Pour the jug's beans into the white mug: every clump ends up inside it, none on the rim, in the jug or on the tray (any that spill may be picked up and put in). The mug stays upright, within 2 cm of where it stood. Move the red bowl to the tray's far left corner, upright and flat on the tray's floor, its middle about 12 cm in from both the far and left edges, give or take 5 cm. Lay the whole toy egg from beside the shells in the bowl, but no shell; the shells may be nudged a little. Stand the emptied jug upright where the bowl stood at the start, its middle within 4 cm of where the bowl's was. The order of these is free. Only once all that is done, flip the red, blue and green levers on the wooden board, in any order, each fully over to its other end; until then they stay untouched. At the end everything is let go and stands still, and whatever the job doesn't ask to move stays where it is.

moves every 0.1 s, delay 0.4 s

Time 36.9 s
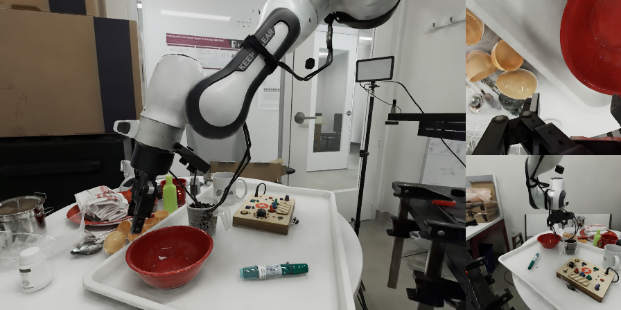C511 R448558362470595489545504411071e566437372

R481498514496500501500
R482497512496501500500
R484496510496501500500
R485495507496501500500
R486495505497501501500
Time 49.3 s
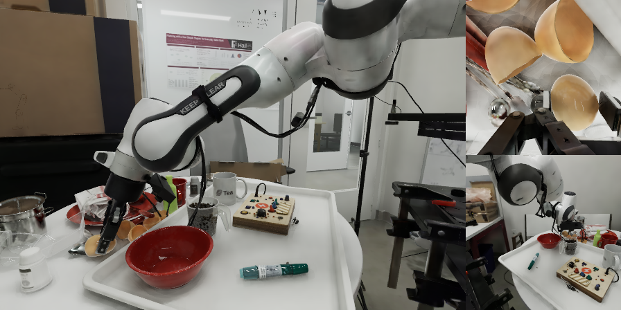C511 R426574369463591484540500409049e557470361

R521482509501503497490
R519492508501503497490
R515493507502503498490
R512491506502503499490
R510489503
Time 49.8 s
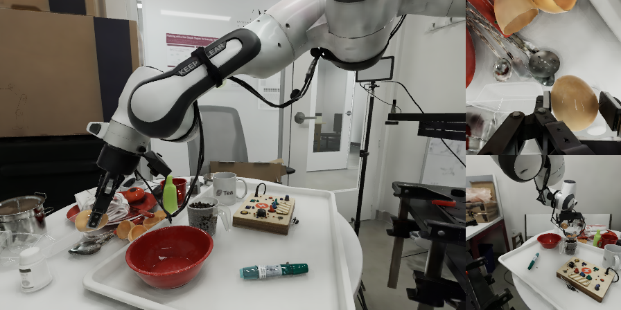C511 R424559367462591482542500409049e557457364

R510492497
R509497491
R508502488
R505506489
R502506493
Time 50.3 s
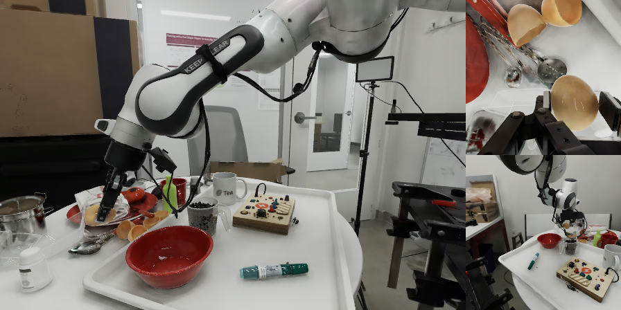C511 R427557371462591485538501408049e559453366

R499504497
R497501500
R496500501
R496500501
R496500501
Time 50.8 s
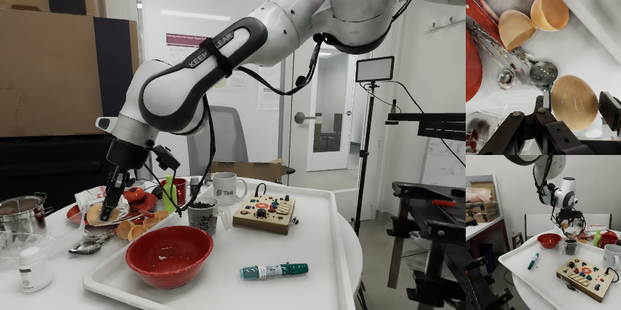C511 R430556369464592485539500408049e559449367

R496500501
R497500501
R497500500
R497501500
R497501500
R498501499
R498502499
R499503498
R499503499
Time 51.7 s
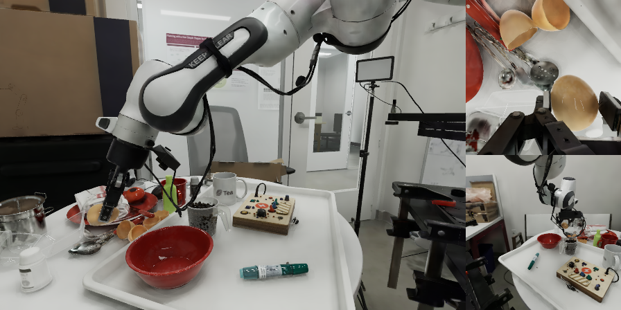C511 R430556369463592485539501408049e559450367

R500502500
hold
hold
R514499495499505498490
R529499489499510496490
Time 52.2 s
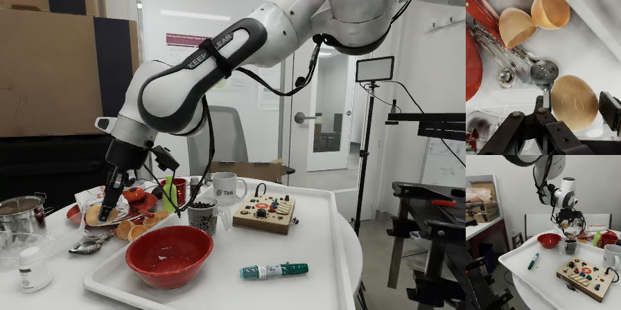C511 R429556369463592485539501408049e559450367

R535499487499513496490
R547497486501515494490
R555493487502518493490
R558491489502518492490
R563489489502519492490
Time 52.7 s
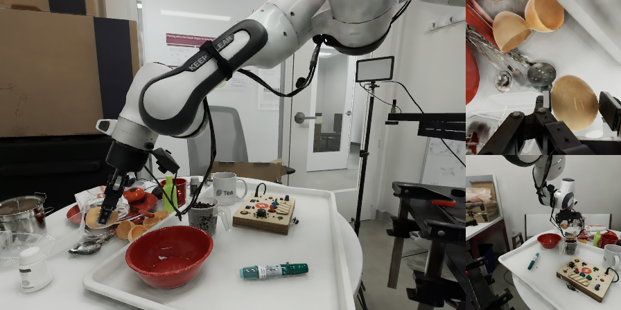C511 R430558367463592485535499406049e559449366

R566489489502520492490
R565489490502519493490
R566491489501519493490
R567493488501520493490
R565494488500520493490
